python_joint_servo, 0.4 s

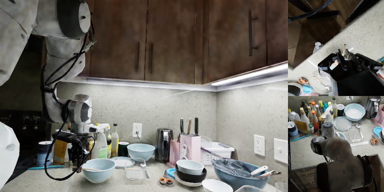R joints 9 16 17 -125 -7 140 40, 502 240 101, -2 0 -100, 15 99 -1, 27. Camera -55 -310 404, 92 38 8, 38 -93 5
arm.servo_j([0.149, 0.287, 0.298, -2.180, -0.126, 2.450, 0.698])
arm.gripper.move(0.027)

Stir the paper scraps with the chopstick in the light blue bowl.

arm.servo_j([0.156, 0.275, 0.290, -2.213, -0.136, 2.498, 0.709])
arm.gripper.move(0.000)
